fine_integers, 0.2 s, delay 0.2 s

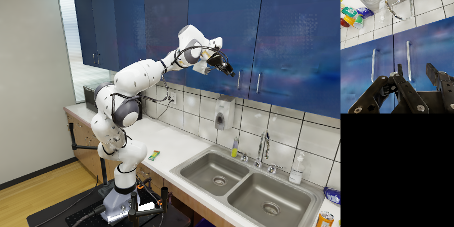R 519 -267 899, 71 -34 -62, 43 90 0, 46. Camera -471 -833 1081, 65 67 -35, 72 -70 0
51853,-26750,89948,4967,21908,-2370,4581

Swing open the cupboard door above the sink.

55273,-28512,87243,4916,21889,-2374,4638
